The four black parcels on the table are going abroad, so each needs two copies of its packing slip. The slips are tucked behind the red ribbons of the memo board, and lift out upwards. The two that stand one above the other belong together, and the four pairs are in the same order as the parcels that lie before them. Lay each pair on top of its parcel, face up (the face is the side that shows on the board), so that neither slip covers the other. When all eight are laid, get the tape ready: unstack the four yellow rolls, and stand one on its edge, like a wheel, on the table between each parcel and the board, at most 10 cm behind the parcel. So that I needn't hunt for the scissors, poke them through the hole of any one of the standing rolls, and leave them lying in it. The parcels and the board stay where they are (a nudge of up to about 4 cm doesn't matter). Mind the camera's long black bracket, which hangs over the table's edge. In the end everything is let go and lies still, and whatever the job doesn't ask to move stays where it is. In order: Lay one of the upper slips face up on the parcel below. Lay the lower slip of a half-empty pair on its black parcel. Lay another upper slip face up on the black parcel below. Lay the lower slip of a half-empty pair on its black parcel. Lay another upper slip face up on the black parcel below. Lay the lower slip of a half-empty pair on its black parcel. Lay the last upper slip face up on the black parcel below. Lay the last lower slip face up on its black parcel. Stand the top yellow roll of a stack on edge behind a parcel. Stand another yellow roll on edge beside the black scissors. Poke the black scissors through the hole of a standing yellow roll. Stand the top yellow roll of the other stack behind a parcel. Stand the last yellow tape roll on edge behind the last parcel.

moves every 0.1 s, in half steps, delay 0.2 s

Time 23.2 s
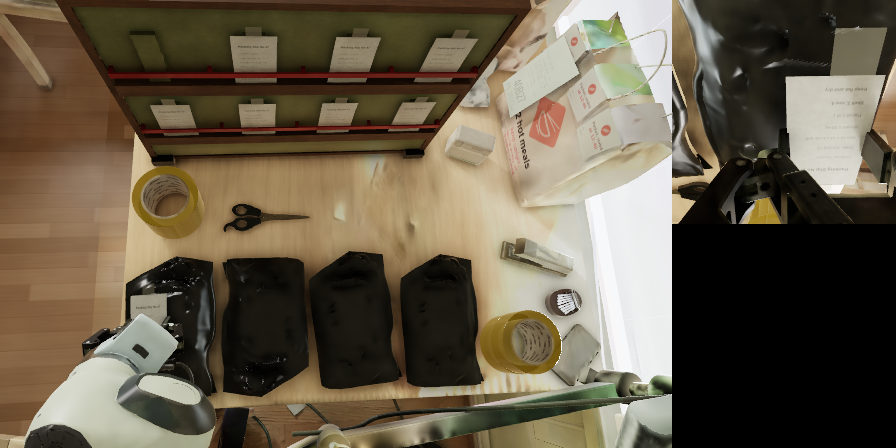C573 R449710264498591541400501491056e531600169

R495500504
R498500504
R498500504
R498500504
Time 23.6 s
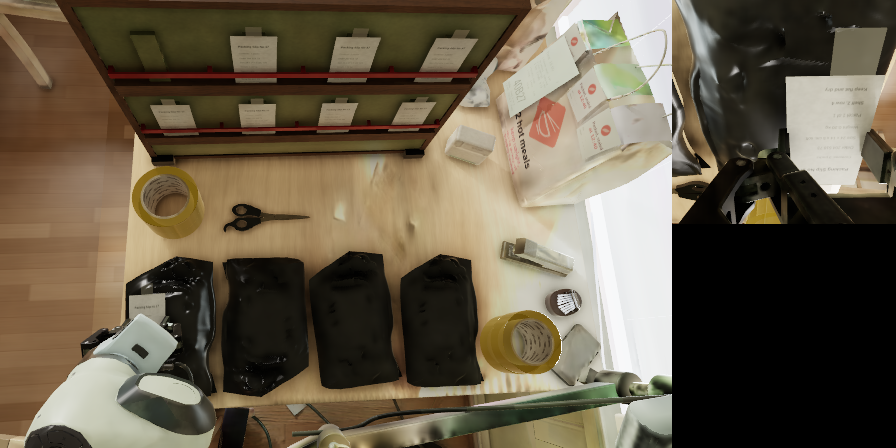C573 R448709264497591542400501491056e531600169

R498500504
R498500504
R498500504
R498500504
R498500504
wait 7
R497500501499500502532
R497500501499500502532
R499486511513496505532
R499474522526490507524
R503464531535486510512
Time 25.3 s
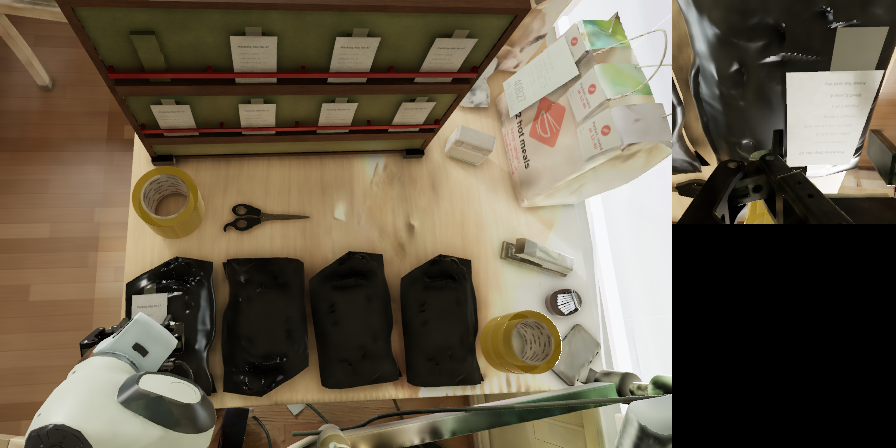C573 R448709265497590542400501491070e531600169

R511460531539484512500
R512474516526488512500
R510488503514494508500
R504498497506498506500
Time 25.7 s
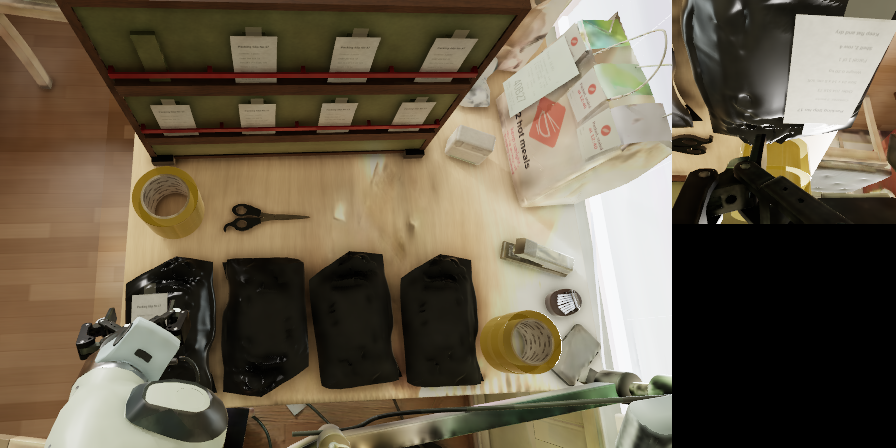C573 R448702271489580558401499483087e533601165

R497502496
R496504495
R498504495
R500504496
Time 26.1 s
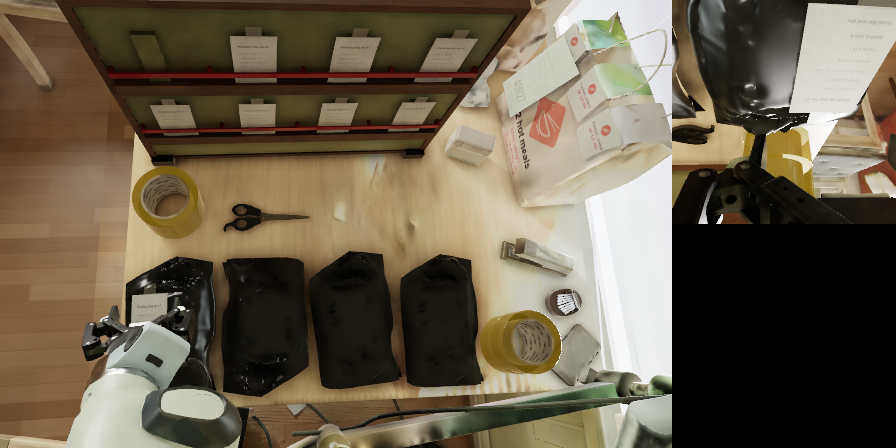C573 R449702271488579560401497483087e534603162

R503502495
R503502495
R502500496
hold
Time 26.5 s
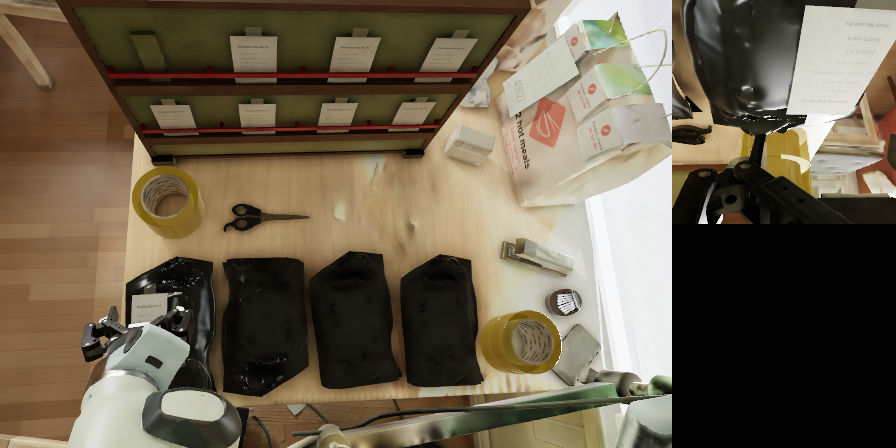C573 R449702271487578561402497483087e534605161

hold
hold
hold
hold
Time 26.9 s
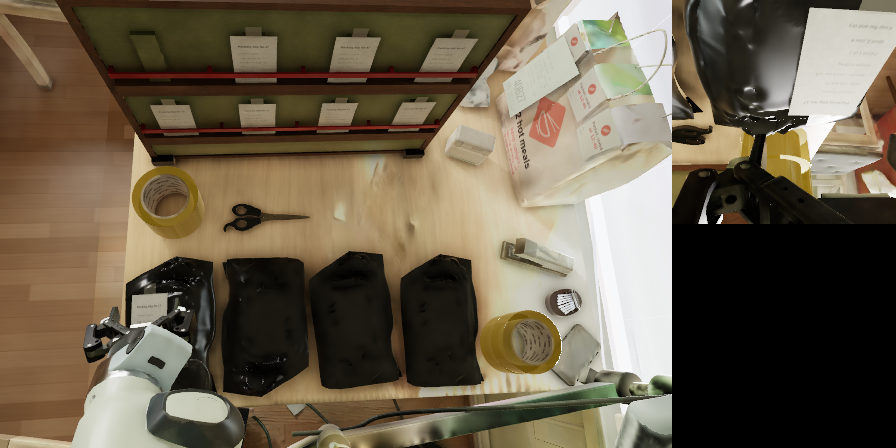C573 R448702271486578561402497482087e535606160

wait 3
R503494515501500498500e498496508
R504480555508500498500e495506522
R509458614520500497500e488522543
R510434678530500498500e479542568
R507414731539502503500e466564593
R503406759543504505500e454584609
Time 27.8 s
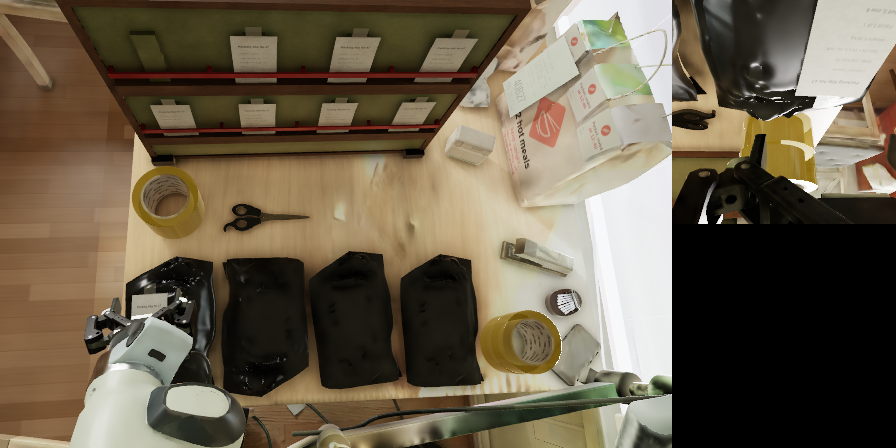C573 R451697280488574566402500482087e533607164

R496438693530502507500e461574588
R497444687527504508500e453582586
R506446683527506508500e447588581
R519442688529508509500e441592580
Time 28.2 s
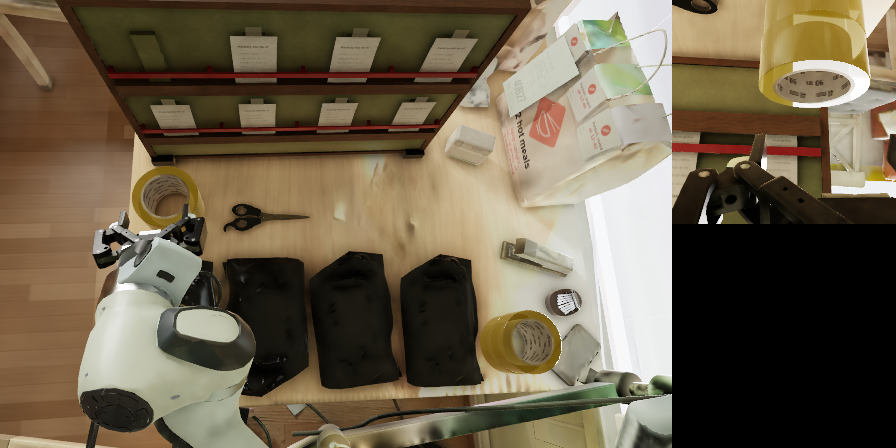C573 R453683311489560579401503484087e529614175

R522452673527510510500e436590577
R519474642519510510500e439580567
R508494600511506508500e450564550
R497506560505502507500e464548533
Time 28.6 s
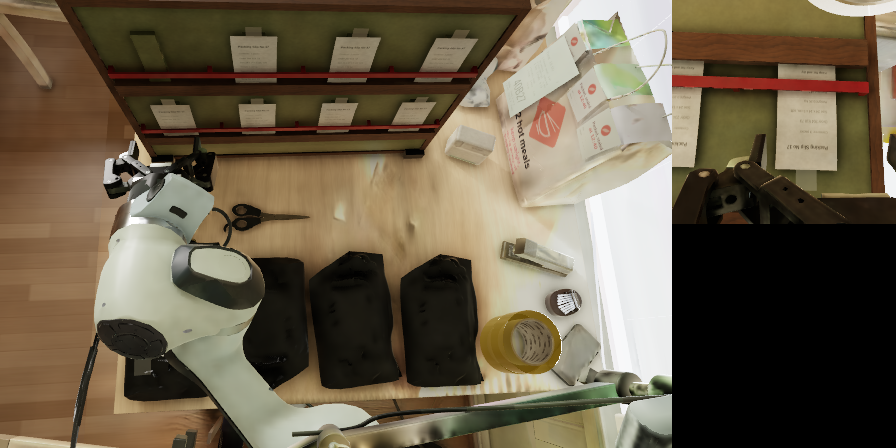C573 R458673335492548587401503490087e523622184

R491506534
R490504519
R488500514
R486498513
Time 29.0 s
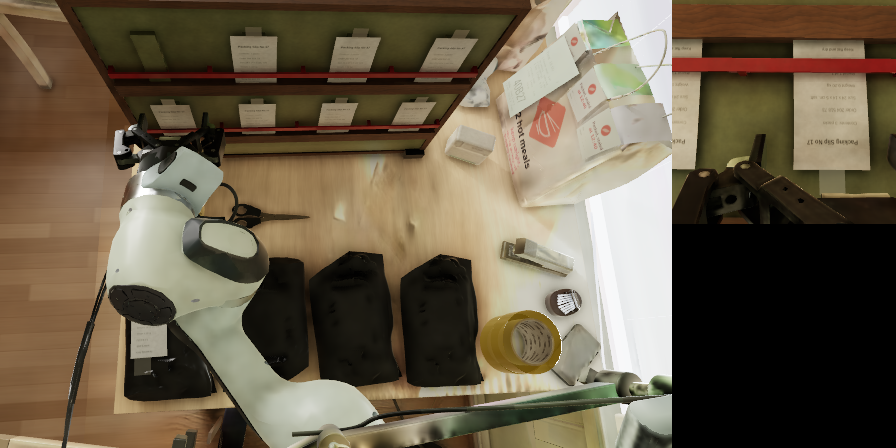C573 R459674341493547588400501491087e519626188

R486498513
R487500511
R491504509
R493504505
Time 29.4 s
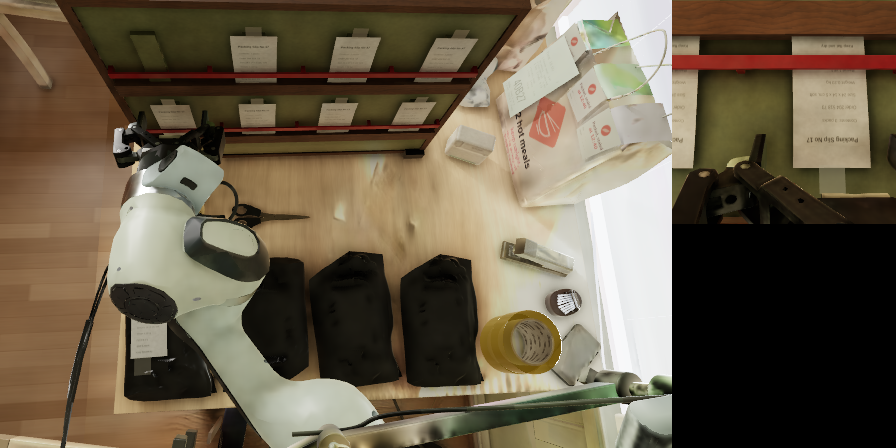C573 R458673342492546588400501491087e519627188

R496502503
hold
hold
hold
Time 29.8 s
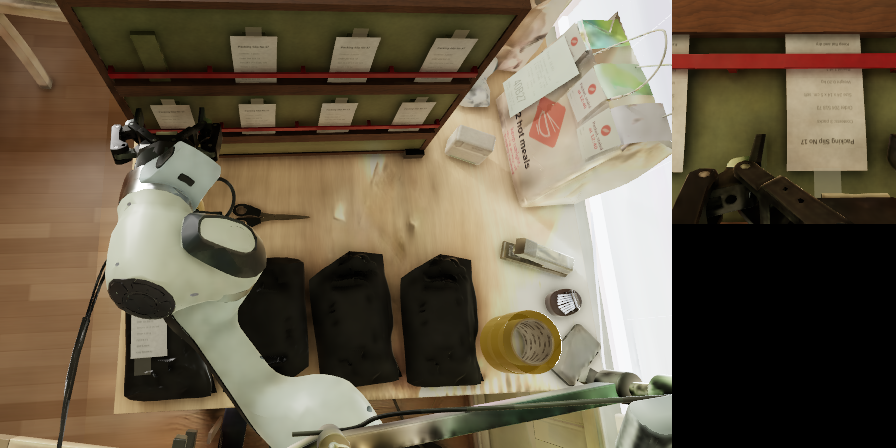C573 R457674343492546589400500491087e518628189

hold
R501500498500500500460
R501500498500500500460
R501500498500500500460
R501500498500500500470
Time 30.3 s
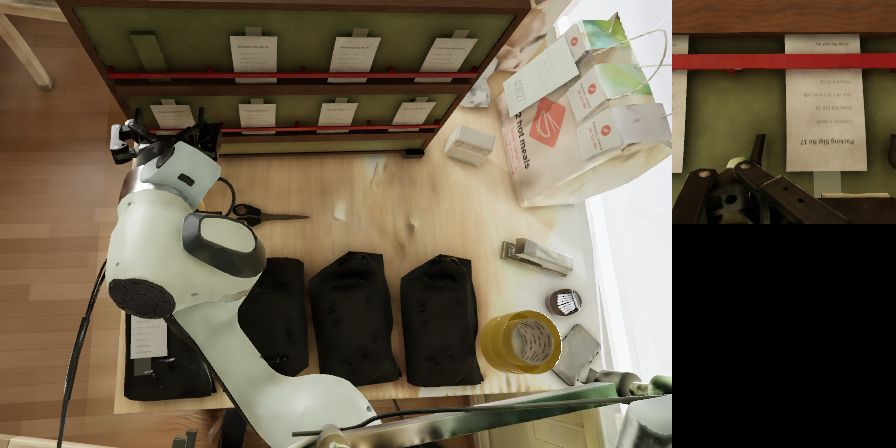C573 R457674343492546588400500491073e518628189

R501500498501500498485
R501500498501500498487
R501500498500500500487
R501500498500500500487
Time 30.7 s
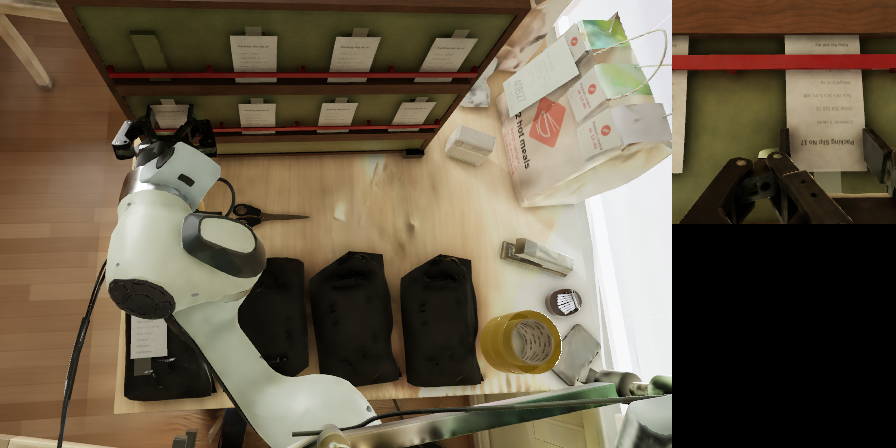C573 R457674343492546589400500490056e518629189

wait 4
R502468488507500499490
R502436479515500501490
R506412455519502503490e542450459
R508402434517502507490e553430444
R507430440509502505490
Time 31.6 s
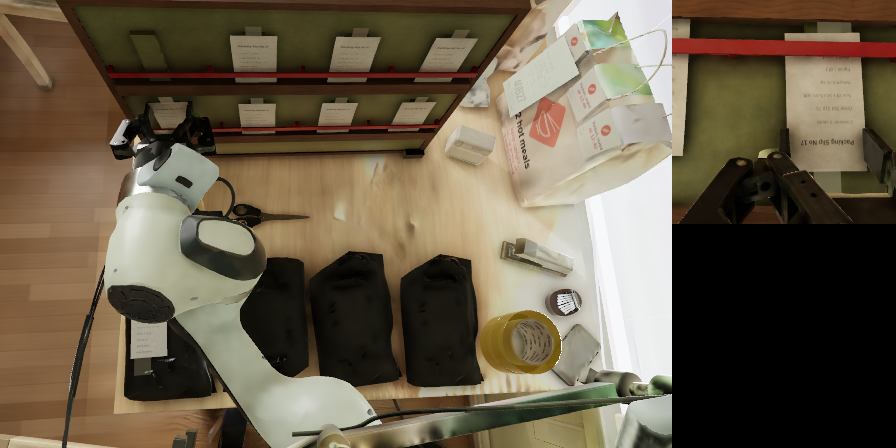C573 R457669343492542591401502490056e519628188

R507458454
R506480472
R501492485
R501500489
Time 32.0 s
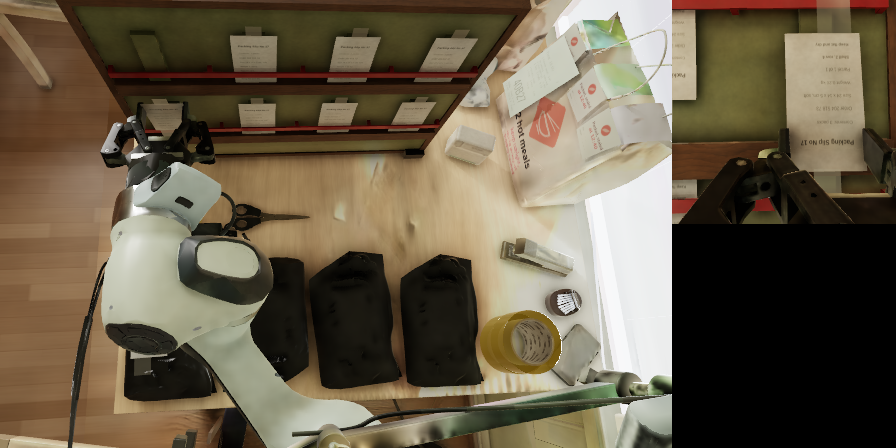C573 R458659336490535593401499489056e524626182

R506498494497504496490
R510494499498504495490
R512488502
R512486504
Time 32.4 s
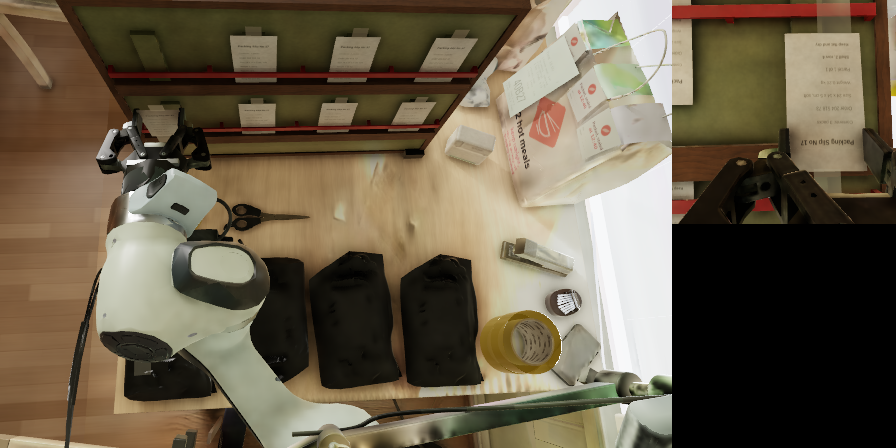C573 R457660334490537593401499490056e525623181

R507490504
R501496503
R496504503
R495506502
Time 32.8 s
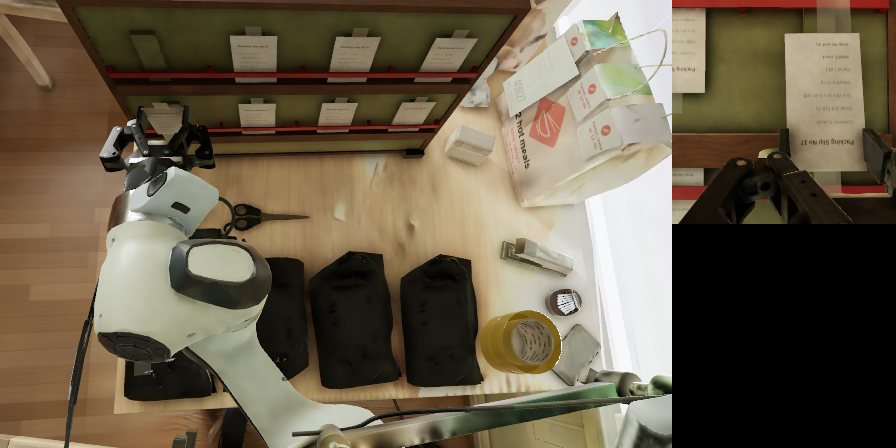C573 R459658335492536593400501491056e525619182

R497506501
R499504502
hold
hold
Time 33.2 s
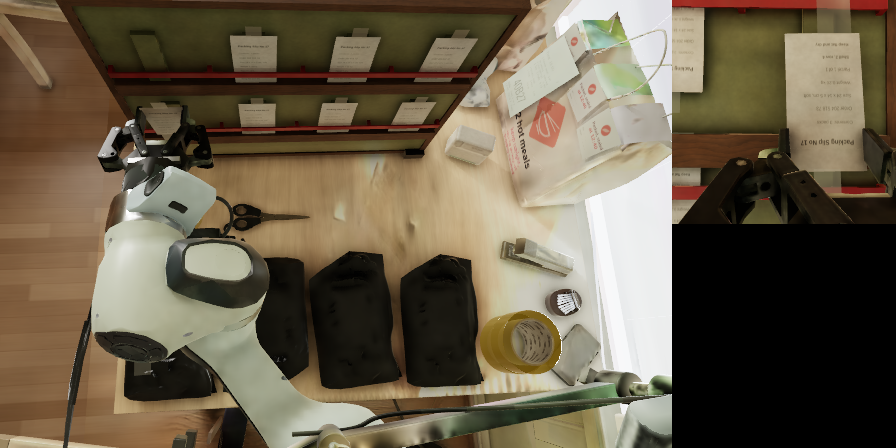C573 R458659335492536593400502491056e525618182

R506502501498502504490e500516496
R522502501493510508490e505516491
R545506497484518512490e509516484
R564508487474524515490e514516474
R577514471464528517490e520516463
R580524448455526516490e525518454
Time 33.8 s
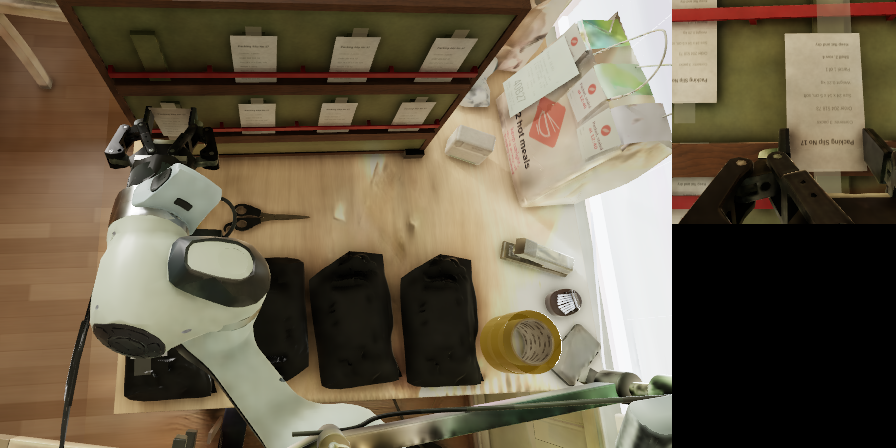C573 R463661335498543590400497500056e526617181

R572536425446522516490e526520448
R557546403440516518490e528522445
R536548388439508520490e525524445
R514544382443500521490e522528446
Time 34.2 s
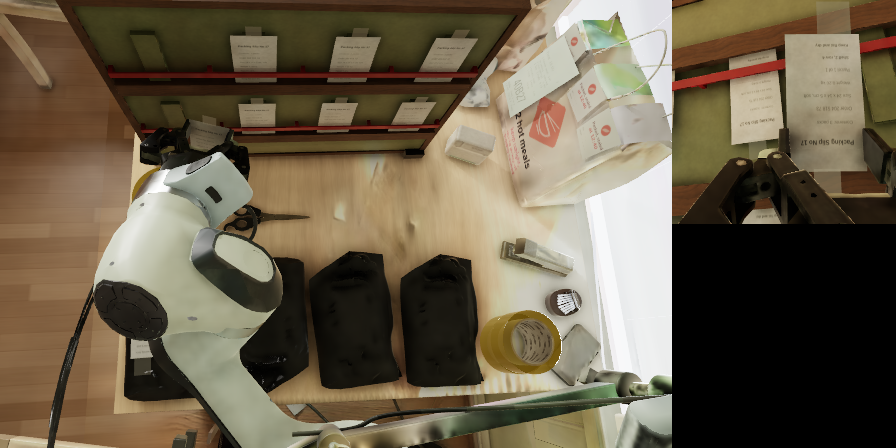C573 R477667327508566575402491519056e528616177

R498536385448494520490e519530451
R487524402458490518490e516532458
R483512430474490515490e511534467
R482502461486490513490e506534476
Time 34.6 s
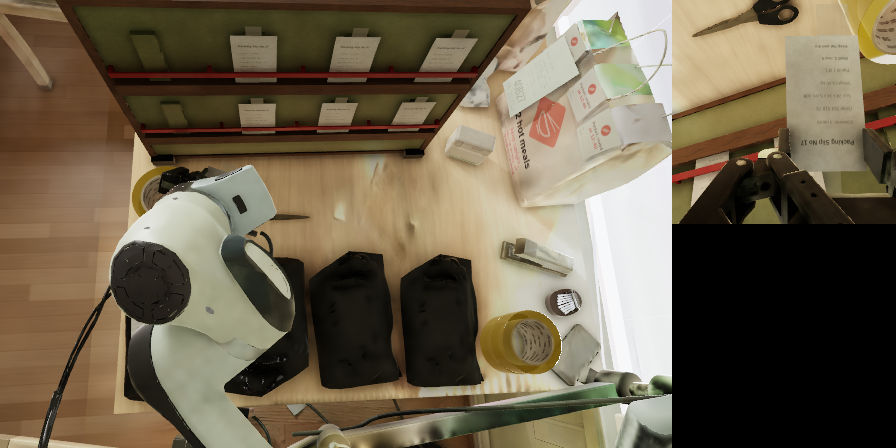C573 R480674310505586551404491525056e531615172

R485496481496492512490
R487494491499492511490
R489492494500492509490
R491490495500492509490
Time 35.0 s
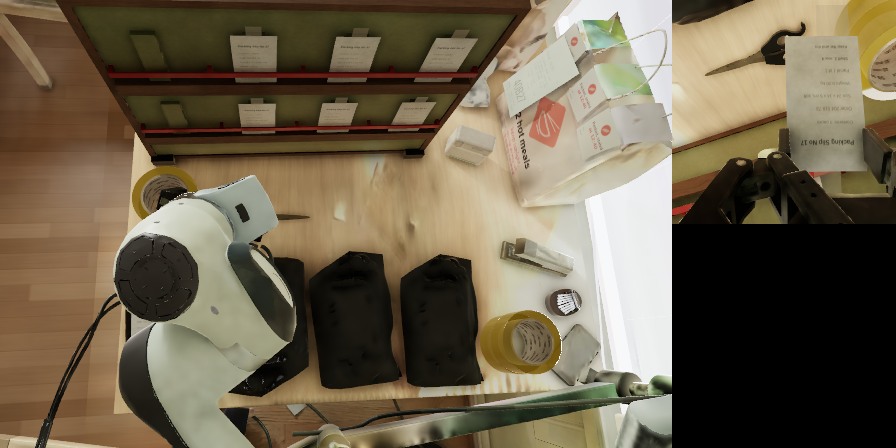C573 R479675306503589546404490526056e531616170

R492488498500492509490
R495490497501492507490
R495496497502494505490
R495500497
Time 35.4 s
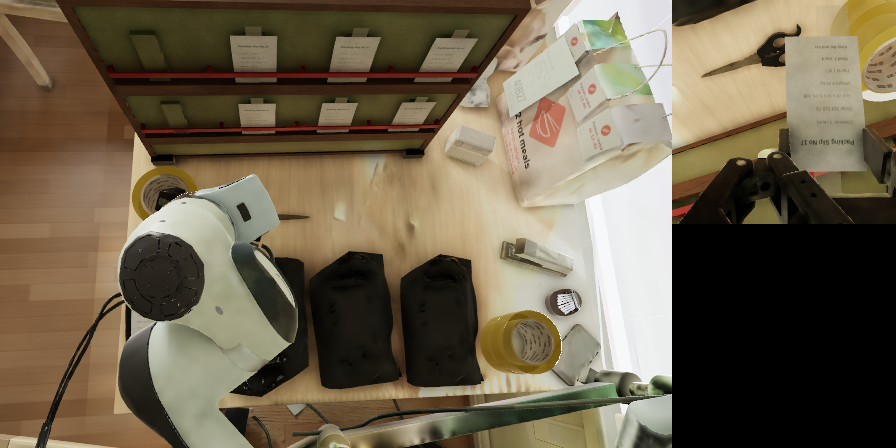C573 R478674306501589546404488524056e532617169

R494502499
hold
hold
R503498504
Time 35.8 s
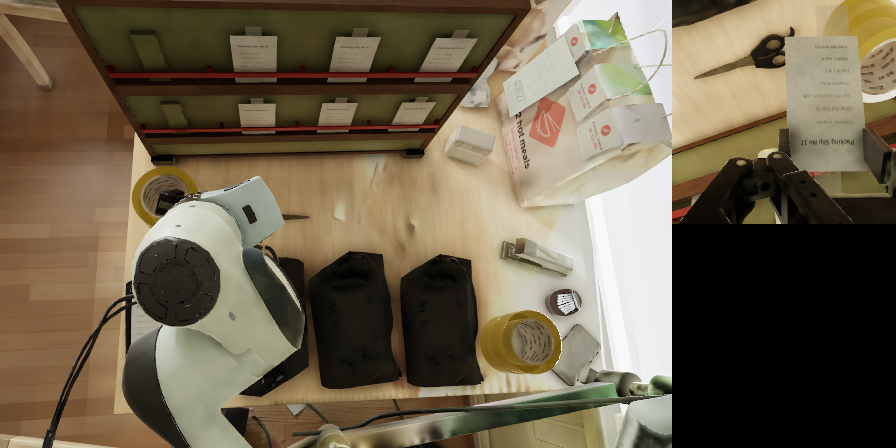C573 R477674305497589546403485522056e532620168

R503498504
R504500502
R504500502
R504500502
R504500502
R504500502
R504500502
R504500502
R505500503
R505500503
R505500503
R505500503
R505500503
R505500503
R502514496495500497490e498498508
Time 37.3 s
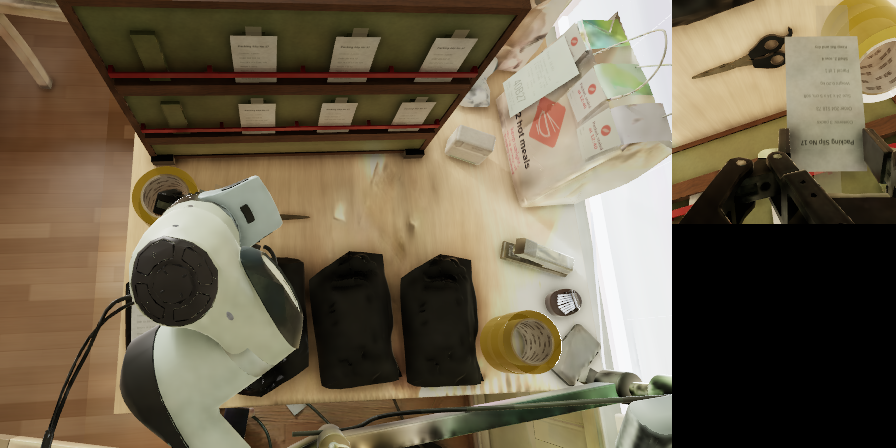C573 R477674305497589546403486521056e532620168

R491548479480496496490e491504520
R475592450460488494490e483514536
R455628419439476494490e472522555
R437644389424466498490e463530569
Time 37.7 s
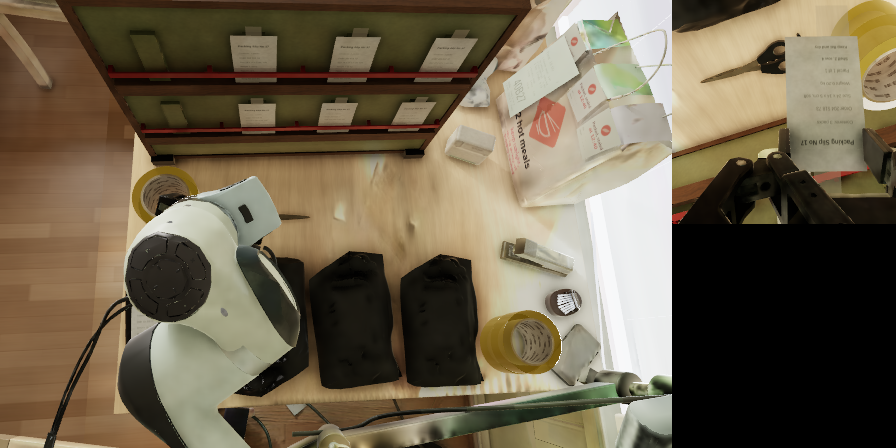C573 R478679302501592539403492521056e531620170

R427638370416460500490e456536574
R426618364418456504490e453540570
R429592375427460508490e457544559
R440564406447470514490e467544539
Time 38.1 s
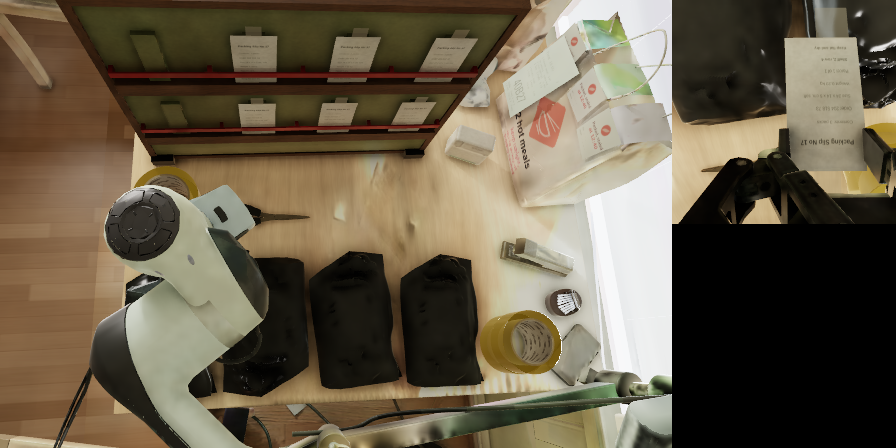C573 R472699283506600500400506505056e526621179

R452540442467482519490e482542517
R461524467482490520490
R467518477489494521490
R465516481491496520490
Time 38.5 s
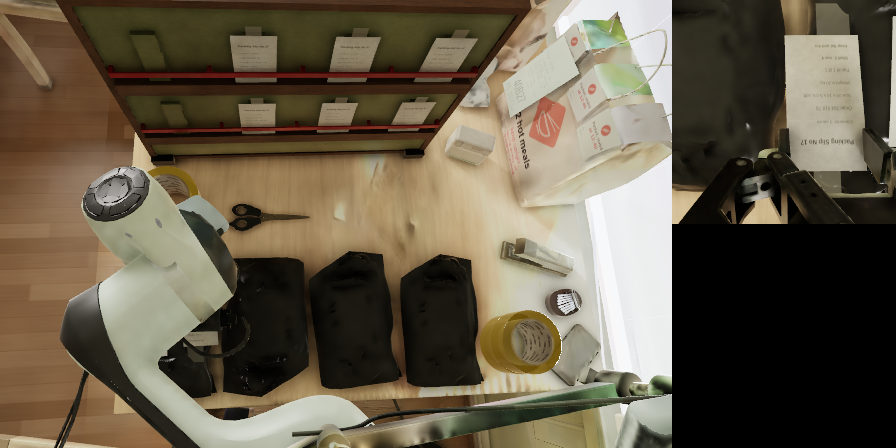C573 R468705274511598481401509493056e522621185

R463516480491498520490
R463514480491498520490
R467514485492498519490
R473512490494500515490
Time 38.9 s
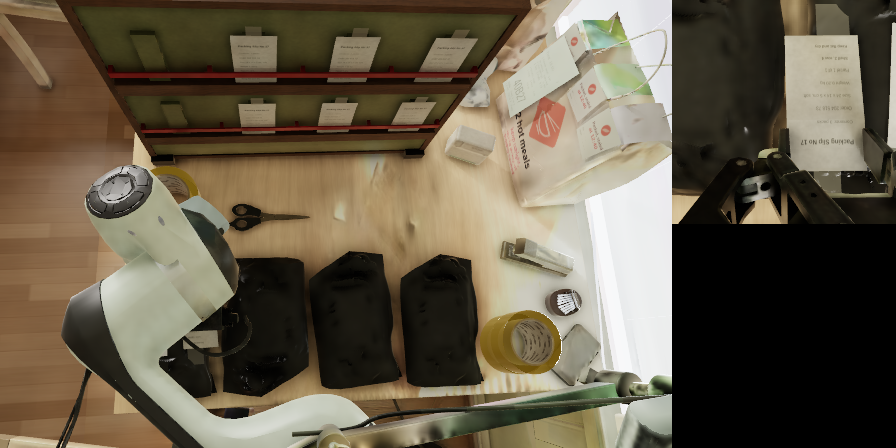C573 R467706273508597479401507492056e522622185

R481508494497500510490
R488502498499500506490
R494498499
R500496500
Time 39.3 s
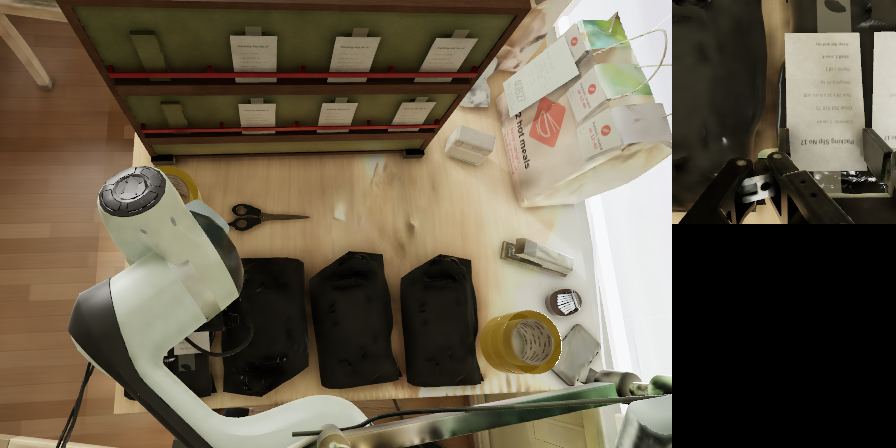C573 R464708271502597477400500491056e522626185

R504496502
R504498500
R504498500
R504500500
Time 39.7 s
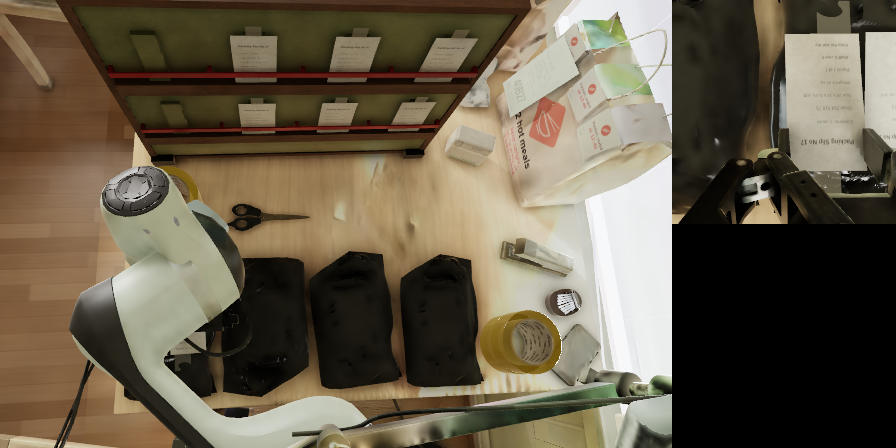C573 R463708271501597477400499491056e522627184

R504500500
R504500500
R504500500
R504500500
R504500500
R504500500
R504500500
R504500500
R504500500
R504500500
R504498500502500496532
R502496501501500498532
R509496500518500501532e527458471
R517496498533500502524e548450437
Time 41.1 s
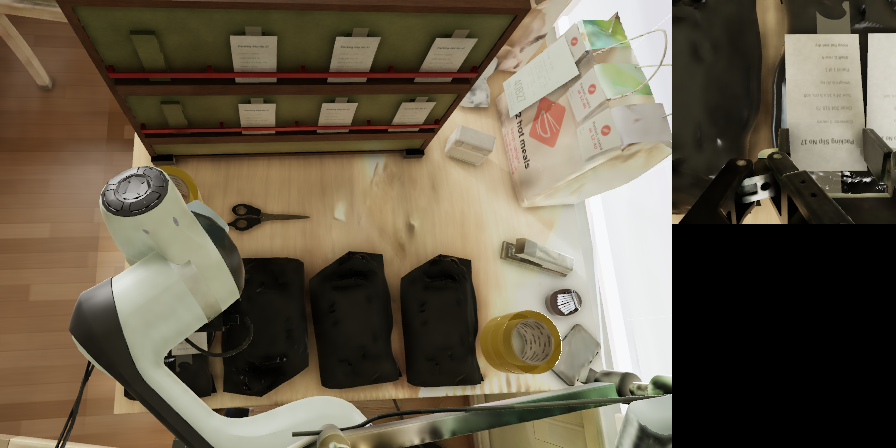C573 R464708271501597477400499491060e522626184

R529488502546500502512
R538476502553502503500
R534460514555504507500e559446391
R526446528559506509500e546444402
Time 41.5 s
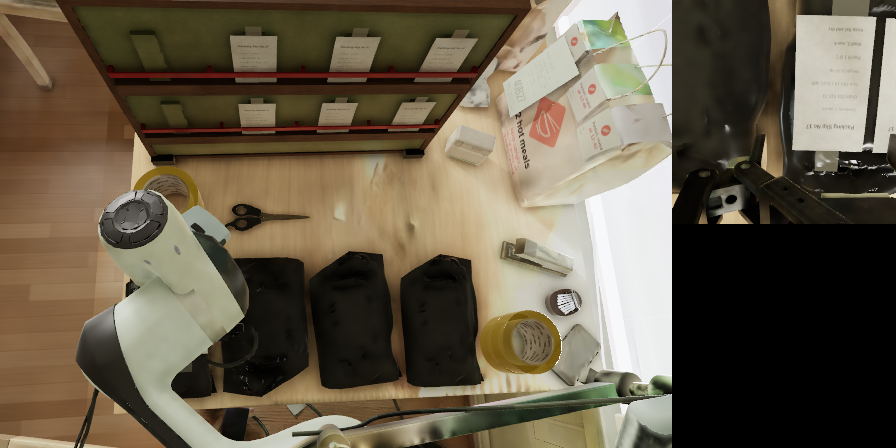C573 R467707274502600494401502488087e527621177

R527432547557506508500
R531420560556506505500
R531408578556508505500e515442456
R528402590555508507500e509446471
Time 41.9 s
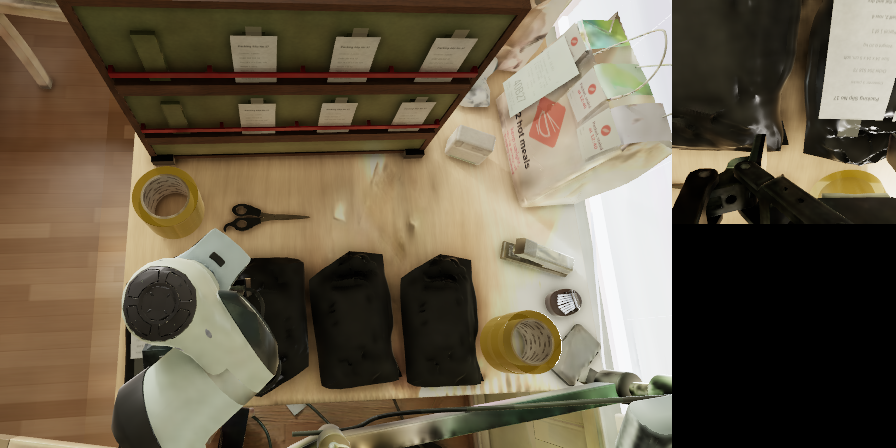C573 R472700279497597523401500488087e534615164

R533394599556508505500
R538388607554508504500
R538384614555508507500e498470504
R542380625556508510500e496478516
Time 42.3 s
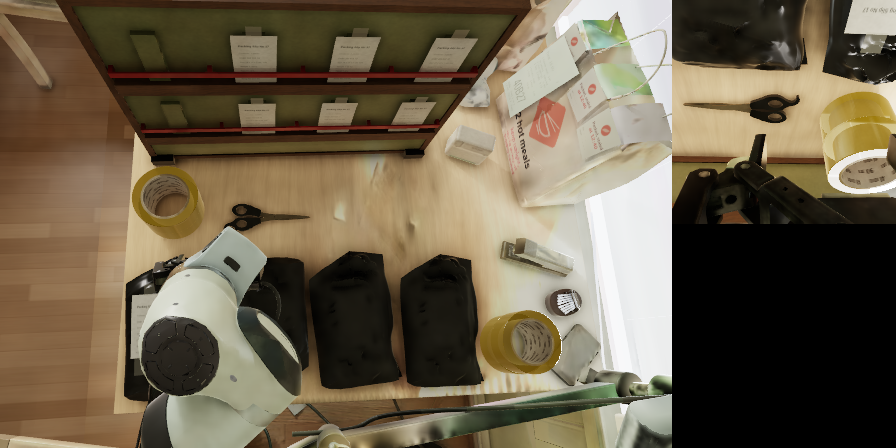C573 R475688290495589546401501487087e535611159

R545378631554508509500
R544380633553508508500
R538380639552508510500
R534380643552508512500e479512564
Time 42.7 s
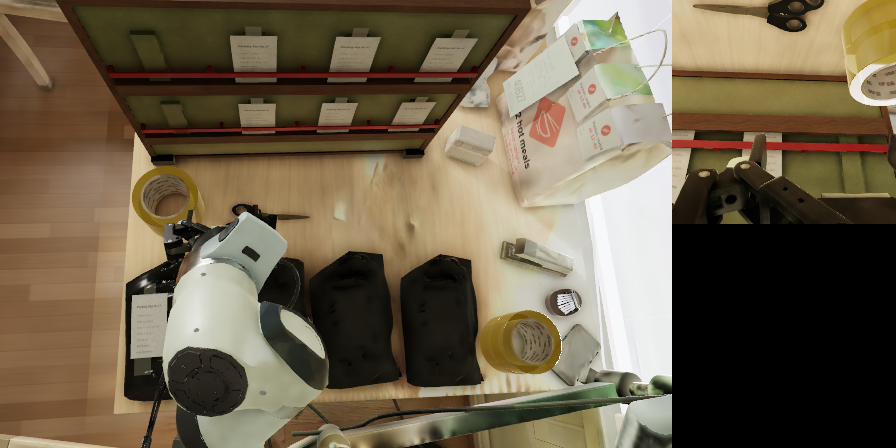C573 R481671308493570571401503487087e535609160

R532382647555508516500e474528573
R534388648555508516500
R535400637552506517500
R533410629550506520500
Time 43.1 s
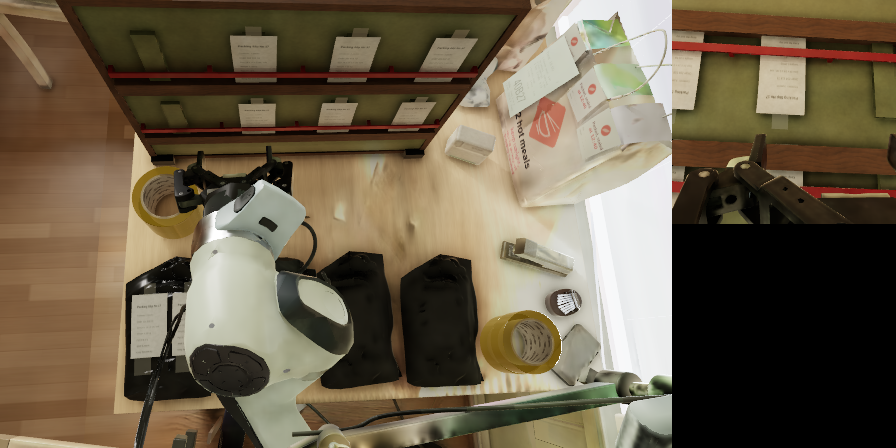C573 R484656323492552585401506488087e533609166

R533434611545506522500e461592568
R533456595540506524500e460596562
R530486566525506521500
R529498543515506519500
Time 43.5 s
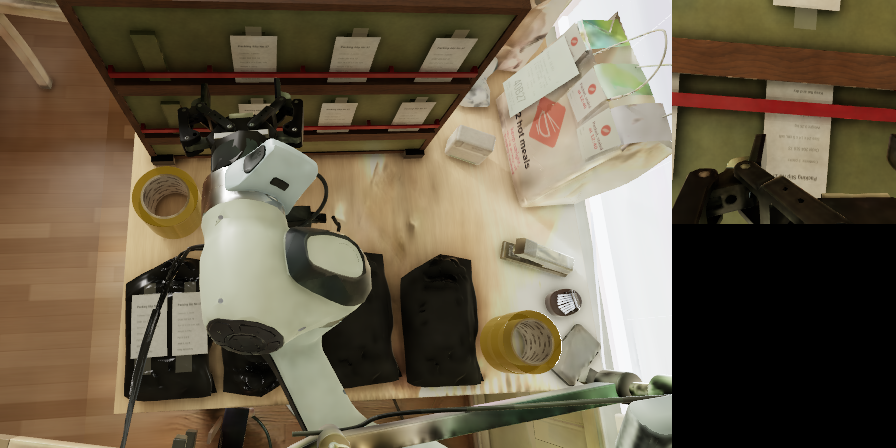C573 R486639341491528596401508488087e528614176

R525504525507506517500
R524506515505506516500
R524506511505506516500
R522506510505506516500
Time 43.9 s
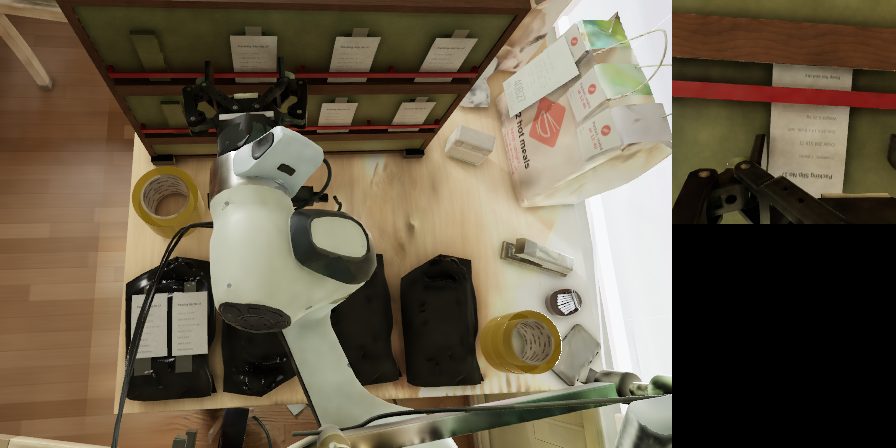C573 R487639345491524597401507489087e526618180

R519510508504504514500
R509514505501502510500
R501516503501500507500
R495510502
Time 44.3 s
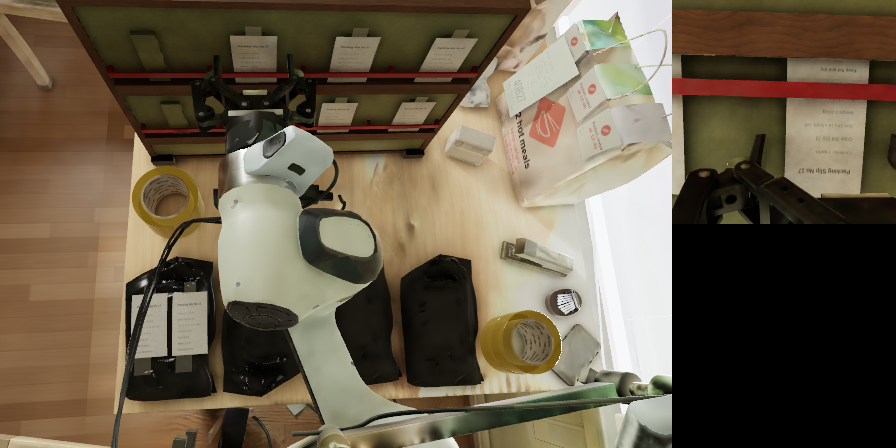C573 R490638346492521597400502491087e526620180

R495502502
R497496501
R499494502
R500494500
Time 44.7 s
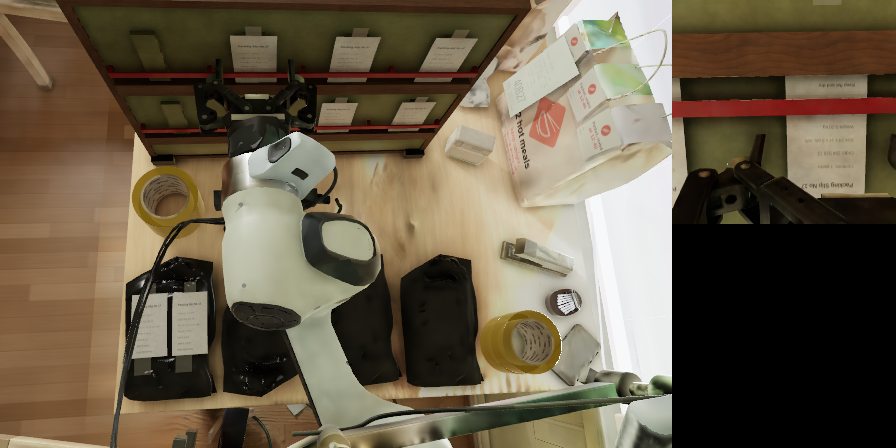C573 R490640346491521597400499491087e525623181

hold
hold
hold
R501500498499500497460
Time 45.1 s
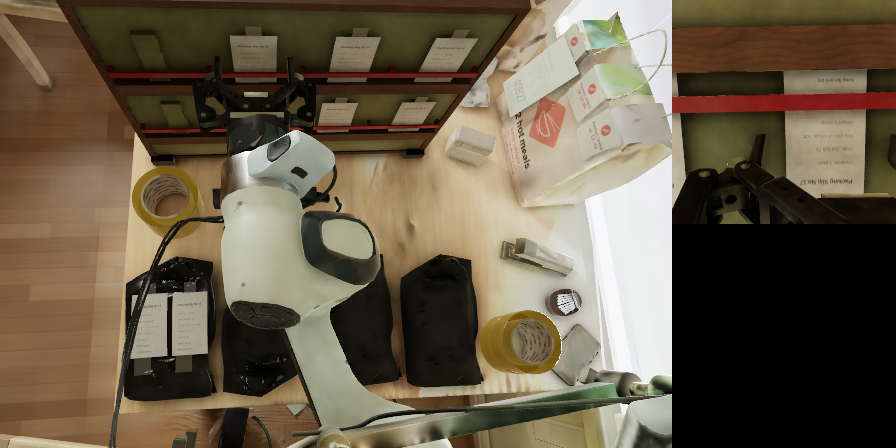C573 R489639346491520597400499491087e525623181

R501500498498500499460
R501500498498500499460
R501500498498500499470
R501500498498500499485
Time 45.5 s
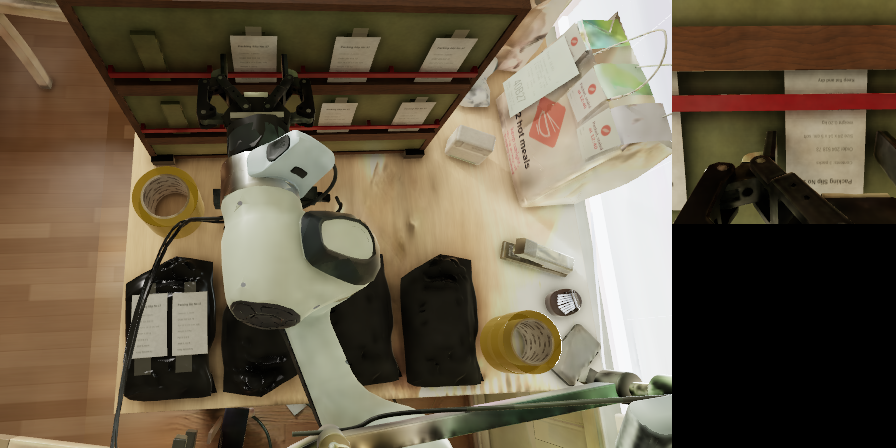C573 R489639346491520597400500491058e525623181

R501500498498500499487
R501500498498500499487
R501500498498500499487
hold
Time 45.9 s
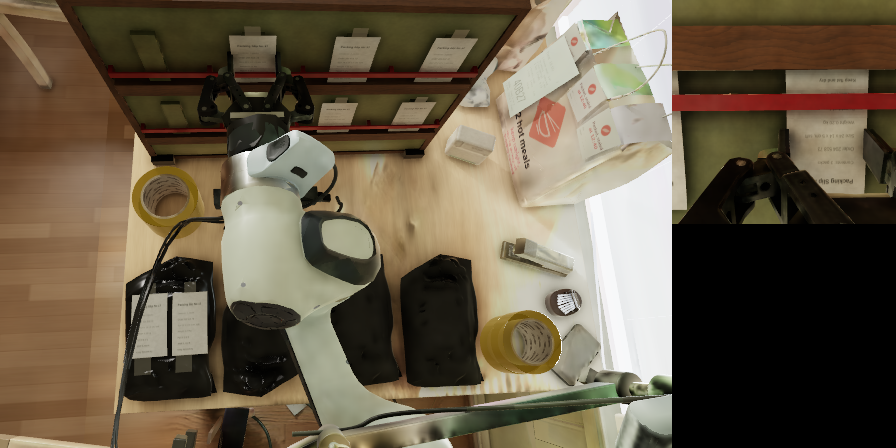C573 R490639346491521597400501491056e525623181

hold
R498504499
R496506498
R497476494504500505490
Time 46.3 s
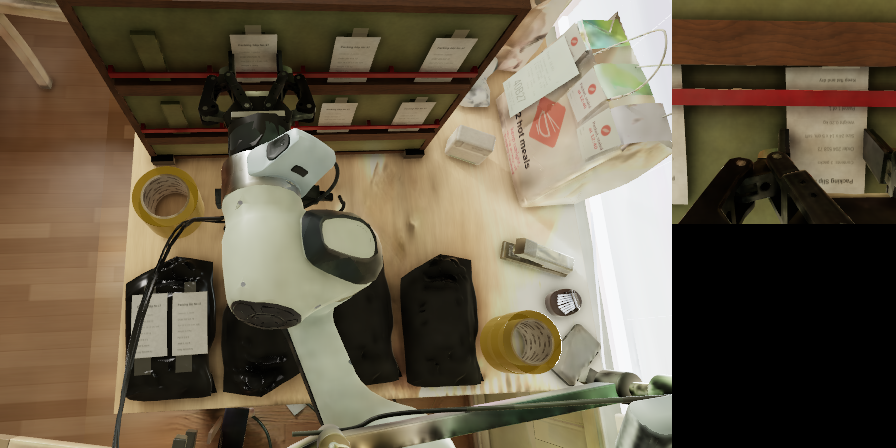C573 R490639346491521597400502491056e525622181

R499448490512500504490
R500428475513500505490
R504420459513502505490
R506442460510502503490
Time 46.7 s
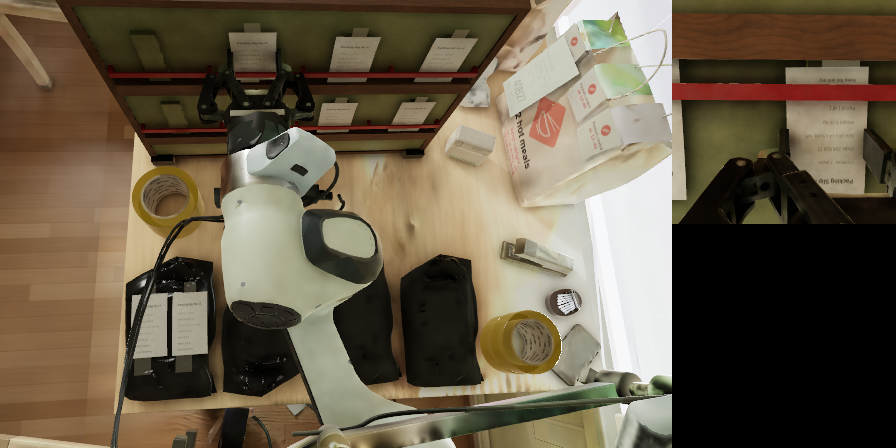C573 R489635346491519598400501490056e526621180

R508466468506502501490
R509484480504504500490
R508488489504504500490
R507490492504504500490
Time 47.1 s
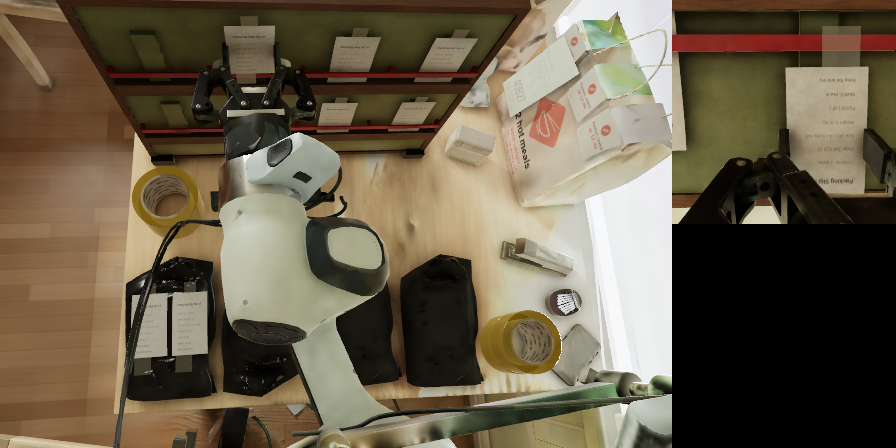C573 R489629342489516598401500489056e528621177

R507490495504506500490e505500491
R509490496504504502490e505500491
R507490495
R506492497
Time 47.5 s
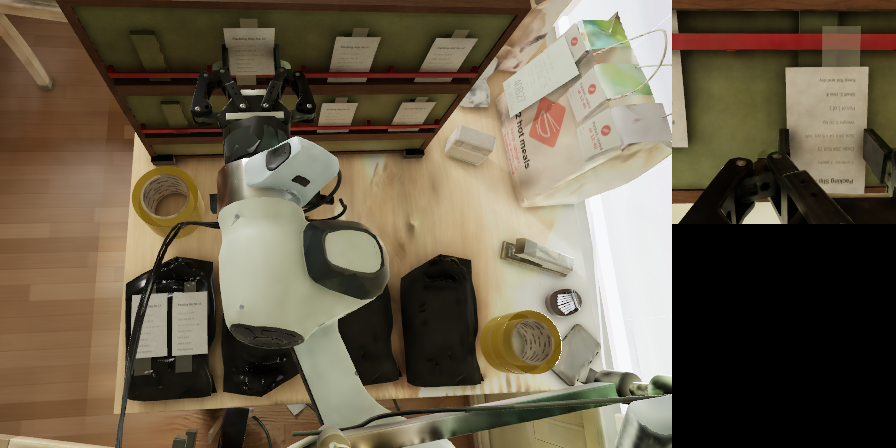C573 R489629342490515598400500490056e528621176

R504496497
hold
hold
hold
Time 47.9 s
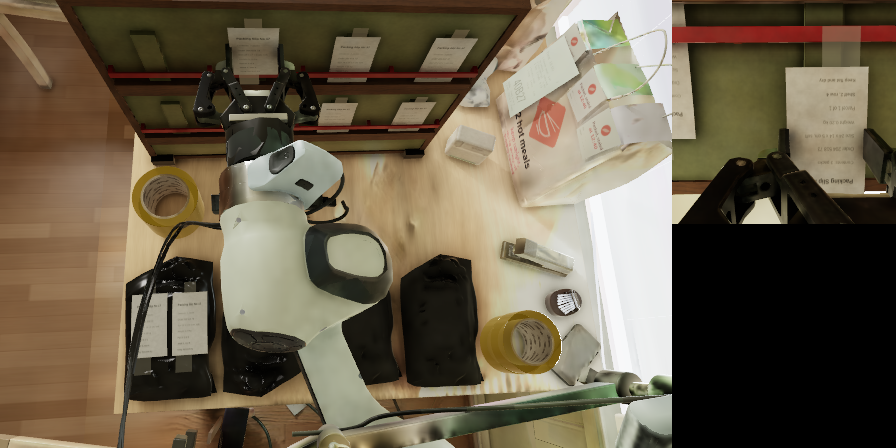C573 R490627341491514599400500491056e529620175

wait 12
R502508501498502499490e500500500
R511524497491506500490e504500493
R523550487479512500490e510498482
R530586471465518502490e515496467
R535624444450520500490e522492451
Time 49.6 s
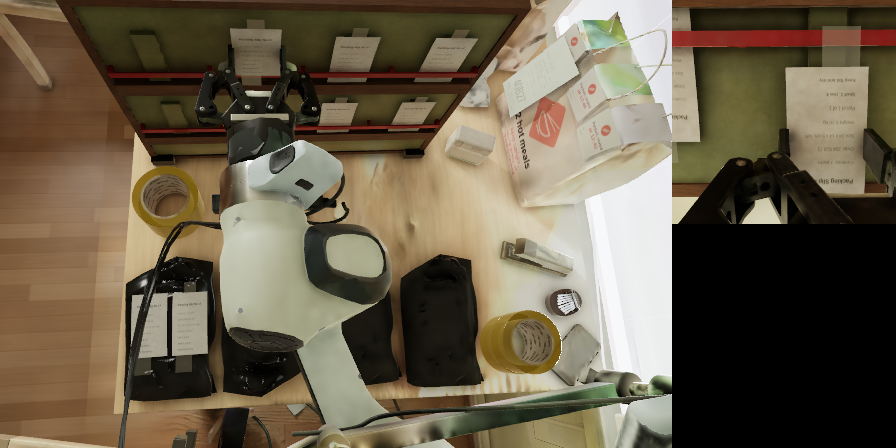C573 R492630342494517598400499494056e529621174

R535664410436518497490e529488434
R529696370420514496490e533484422
R516720331410508494490e534478416
R504654361432500495490e526474435
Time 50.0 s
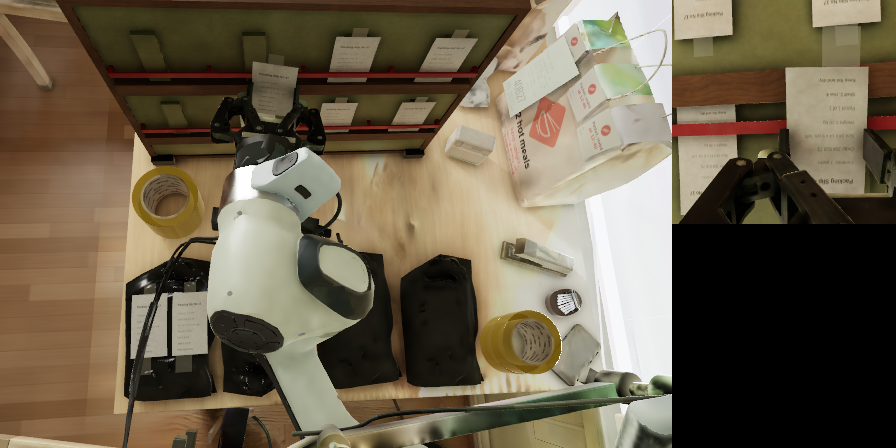C573 R498652334506544589400497508056e531622169

R489656335428494495490e524468435
R477664303418488496490e521464436
R463678262406482497490e520460434
R467618314433482498490e517462448
